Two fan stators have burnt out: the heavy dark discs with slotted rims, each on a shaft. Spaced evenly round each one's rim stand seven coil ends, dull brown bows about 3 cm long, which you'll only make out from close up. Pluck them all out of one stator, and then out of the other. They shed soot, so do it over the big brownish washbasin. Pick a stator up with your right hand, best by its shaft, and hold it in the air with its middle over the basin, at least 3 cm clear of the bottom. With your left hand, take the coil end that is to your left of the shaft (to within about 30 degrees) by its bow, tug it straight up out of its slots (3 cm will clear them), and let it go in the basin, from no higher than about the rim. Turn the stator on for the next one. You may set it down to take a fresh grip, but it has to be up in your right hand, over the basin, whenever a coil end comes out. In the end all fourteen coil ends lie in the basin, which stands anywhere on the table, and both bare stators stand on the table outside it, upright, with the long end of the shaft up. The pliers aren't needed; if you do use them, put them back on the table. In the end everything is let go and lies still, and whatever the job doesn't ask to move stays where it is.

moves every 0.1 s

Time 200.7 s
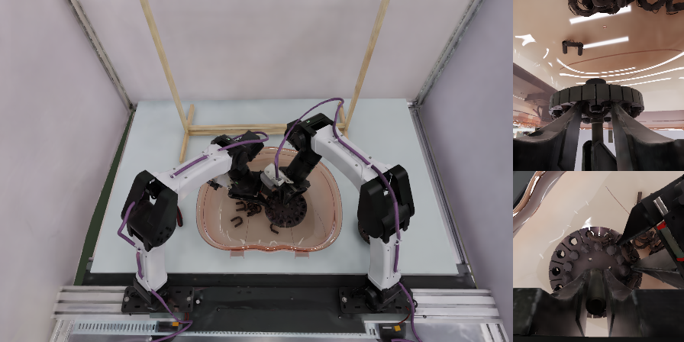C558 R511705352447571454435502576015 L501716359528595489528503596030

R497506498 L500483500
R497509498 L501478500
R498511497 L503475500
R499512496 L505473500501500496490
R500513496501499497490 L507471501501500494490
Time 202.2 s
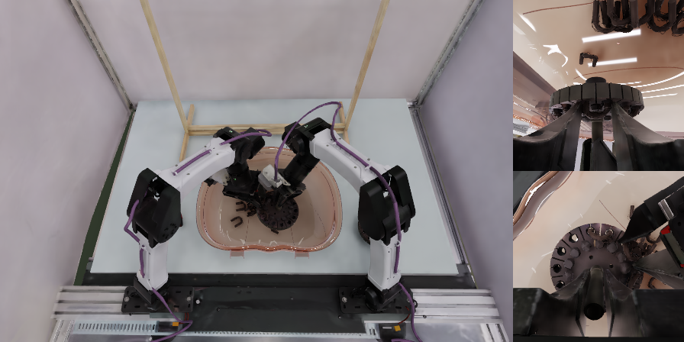C558 R507705351442567454436498577015 L495714357514598484528511595030

R510509501501499492490 L521463506505500484490
R509509500500500493490 L520465504504500485490
R505505500499500497490 L512478500503500490490
R495493500498500504490 L494510492496500503490
R490486501499500508490 L488533493492499510490
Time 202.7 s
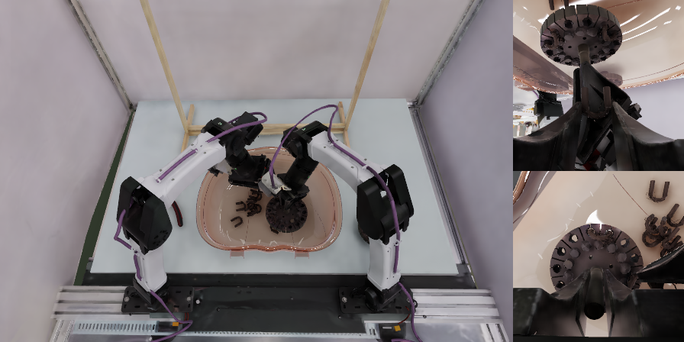C558 R512711351453575454435505576015 L504697361536593494530494595030

R491486501499500508490 L488532493492499510490
R491486501499501508490 L489529496494499509490
R491487501499501507490 L492522498496499508490
R492488500499500507490 L494512501499499506490
R493491499499500506490 L496503502501499503490
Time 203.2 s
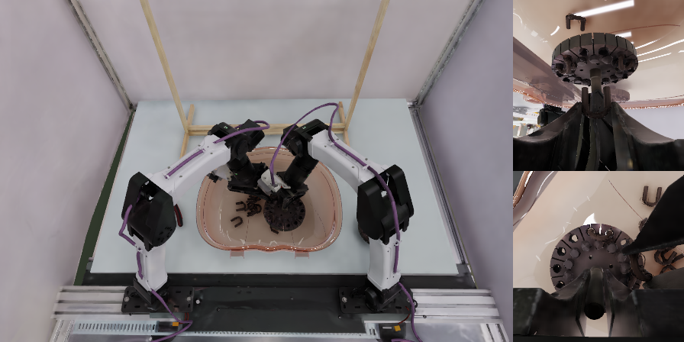C558 R511709351450574454435503576015 L502705359529595488530503595030

R495494498499500504490 L497499502
R498497498 L499498502
L500497501
L500497500
L501497500
L501497500
L501497500
L500497500
L501497500
L501497500
R501505506502500498490 L487499504501501501490
R503510512505501495490 L472502509502501503490
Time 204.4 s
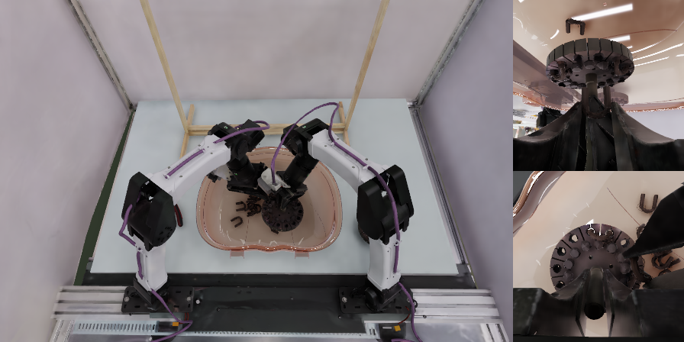C558 R510708350448572453435502576015 L501706359528595488529503596030

R503514516506501494490 L463504512502501504490
R504518518507501492490 L458510512502501505490
R505520519507501491490 L463513508503503504490
R506522519507501490490 L470514504503504503490
R507523518507501490490 L476513504504504502490
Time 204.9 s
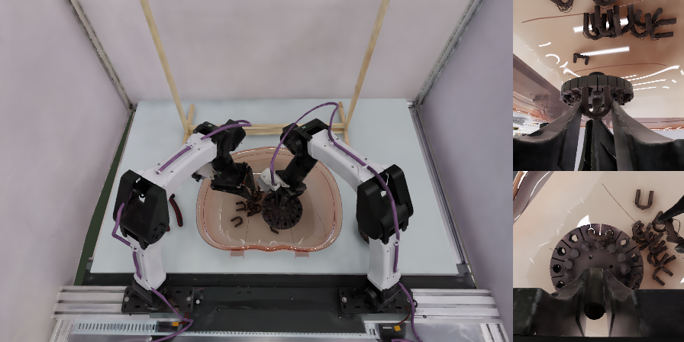C558 R509709352448573456435500576015 L487711362522597487526507596030

R507522517506501490490 L483508507505504500490
R507523516506501491490 L489503507505504499490
R507525514505501491490 L494499506505504499490
R507528513504500491490 L497497504504503499490
R507529511504500491490 L498497503504503499490
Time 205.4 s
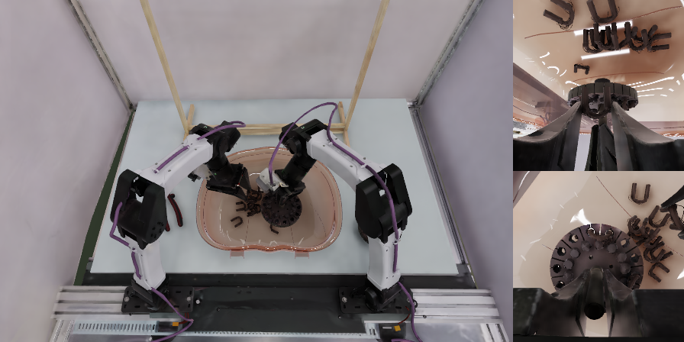C558 R509711355449575458436499576015 L484713363522597488527505596030

R508530510503500491490 L497497502503502499490
R509530508503500491490 L497497502503502499514
R509531507503500491490 L498497502503502500514
R509530507503500491490 L498499502502501500513
R509528507503500491490
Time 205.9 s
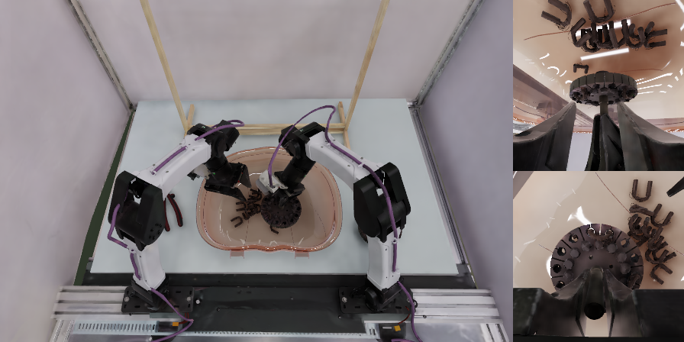C558 R509714355449575458436499576015 L484712364522597491529502596043

R509525508503500491490
R509523508503500491490
R510522507503500491490
R510522506503500491490
R510522506503500491490
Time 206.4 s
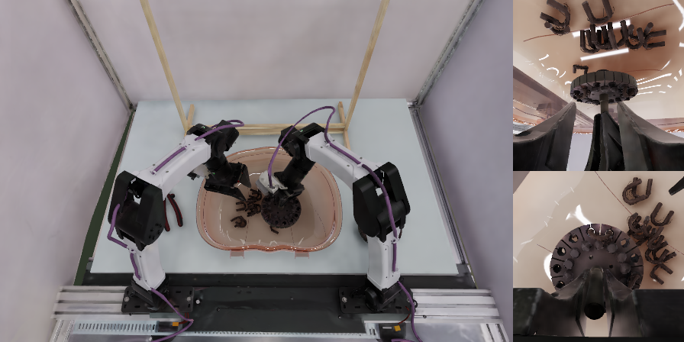C558 R509715355449575458436499576015 L484712364522597491530502596043

R509520506503500491490
R508516506502501493490
R507509505502501495490
R507507505503500495490
R506507504503500495490
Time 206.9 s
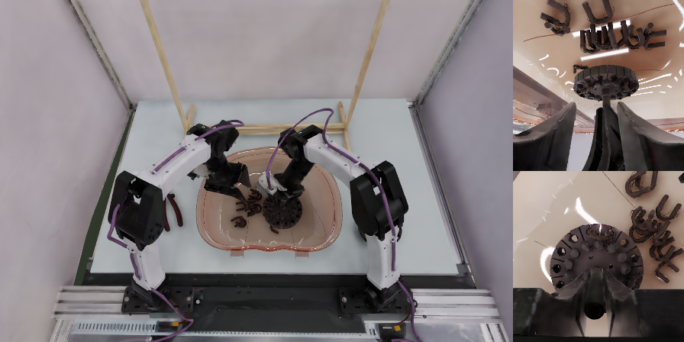C558 R510718356451577459436501577015 L484712364522597491530502596043

R506507503503500495490
R506507504503500496490
R507507504503499496490
R507507503502499496490
R506506501502499496490
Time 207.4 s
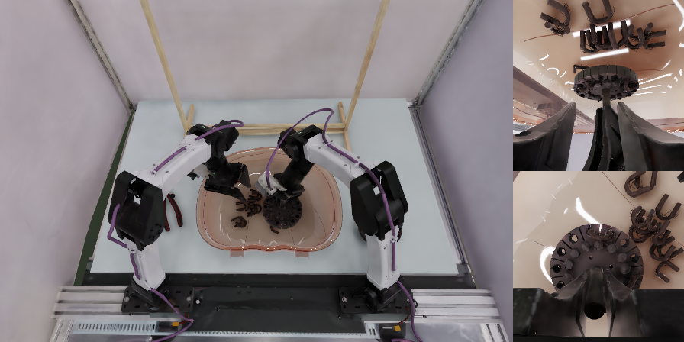C558 R510718356451577459437501577015 L484712364522597491530502596043

R506506501501499496490
R506506501501499496490
R506505501501499497490
R506505501501500497490
R506505501
R505505502
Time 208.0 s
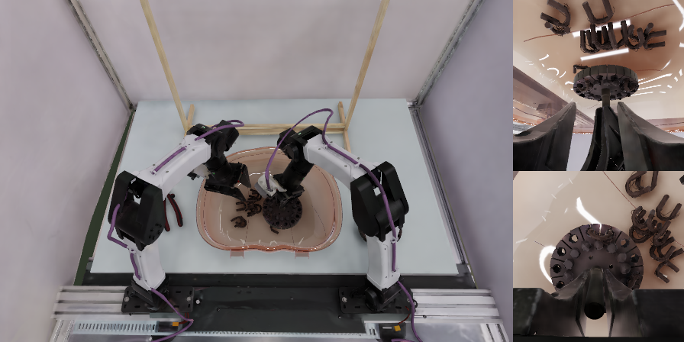C558 R510718356452578459436500577015 L484712364522597491530502596043

R505505502
R505505502
R504505502
R504505502
R504505502
R505505502
R505505502
R505505502500500497535
R504505502500500497535
R503504501499500498532
R492497495496500505500
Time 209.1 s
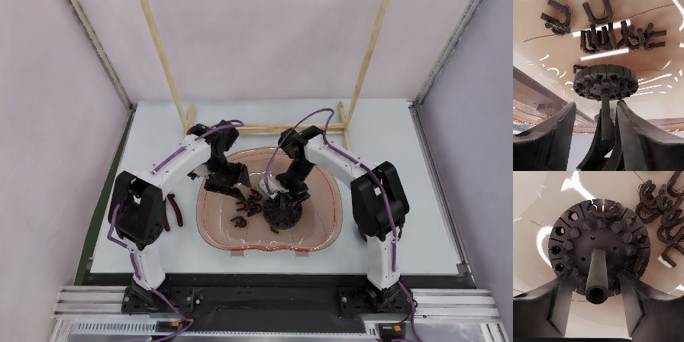C558 R514721359460584464436502577049 L484712364522597491530502596043

R487495492494500508500
R486495492494500508500
R486495492494500508500
R485494493494509509500
R485492495495517510500
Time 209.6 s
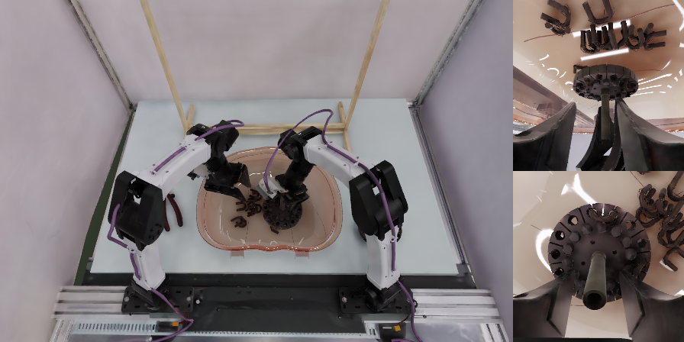C558 R513722358458582462437504578049 L484712364522597491530502596043

R486491498497524509500
R487486503500529510500
R484477509503531511500
R483476512504533512500
R483478513503533511500
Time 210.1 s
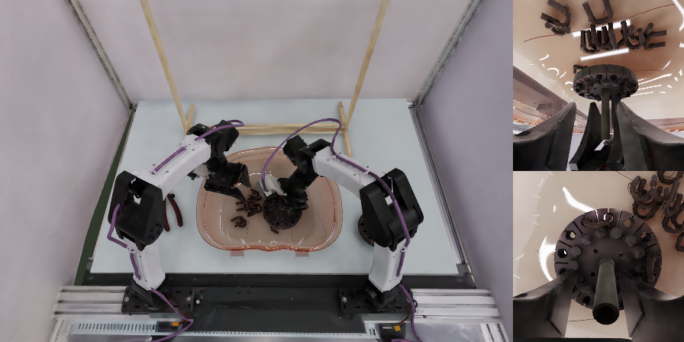C558 R513724355447581475464505593049 L484712364522597491530502596043

R484481513502533511500
R484481514502532511500
R485481515503532510500
R486480517505533510500
R486480517505533509500
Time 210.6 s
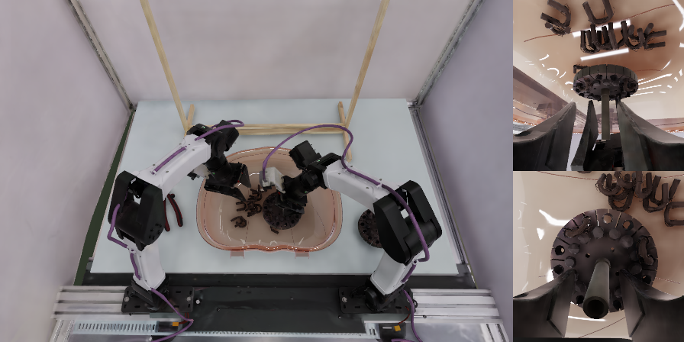C558 R512724357438578495501507600049 L484712364522597491530502596043

R486480515506524508500
R485480514506516508500
R487481513506509507500
R490484509506505506500
R491484507506503505500
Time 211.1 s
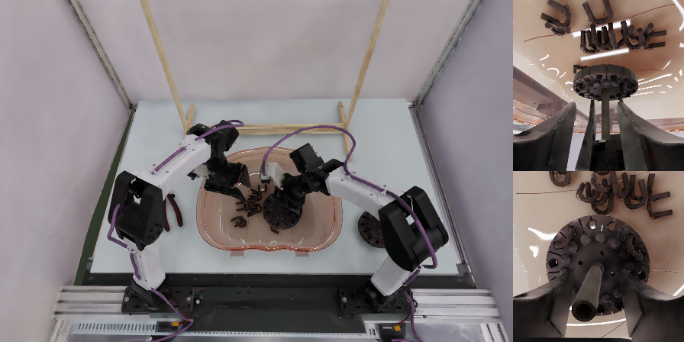C558 R510723359437577506517506598049 L484712364522597491530502596043

R491484506506501505500
R492485505506501505500
R494488504505500504500
R496494502503500502500
R499500501
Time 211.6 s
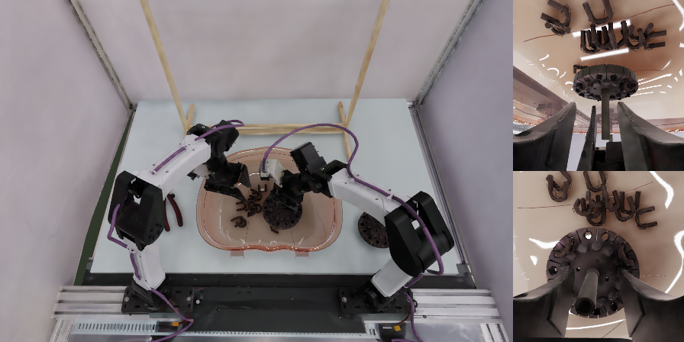C558 R508718361433574511518501598049 L484712364522597491530502596043

R500503500
R501503499
R501503499
R501503499
R501503499
R501503499
R501503499
R501503499
R501503499
R501503499499500499460
R501503499499500499460
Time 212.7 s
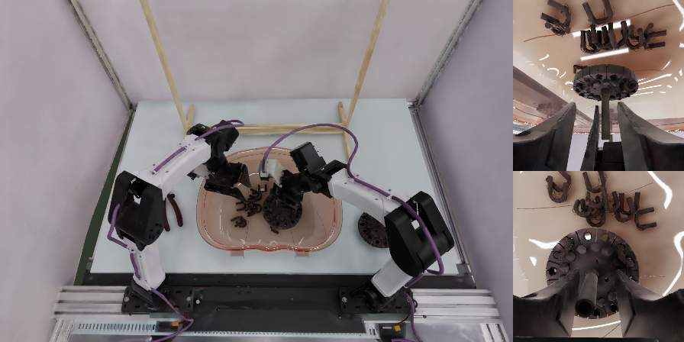C558 R508718360433574511518501598027 L484712364522597491530502596043

R501503499499500499461
R502502502500500499485
R502502502500500499486
R501502502500500499486
R501502502
R501502502
R496489506503499503490
R490475510507499506490
R485461514510498510490
R484459515510498510490
R488458516509506509490
R491456515507514507490
R494454516506522506490
